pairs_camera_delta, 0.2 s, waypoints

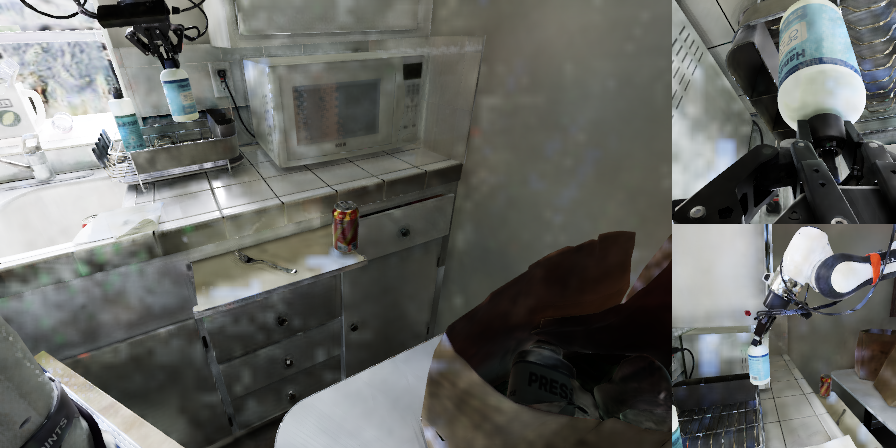R -425 -413 846, 1 50 87, -99 11 -5, 27. Camera 576, -3 -87 -50

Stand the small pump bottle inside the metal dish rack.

position x=-19 y=-5 z=+54 rotation rx=-1.2 ry=-5.2 rz=-0.6 grip=-27
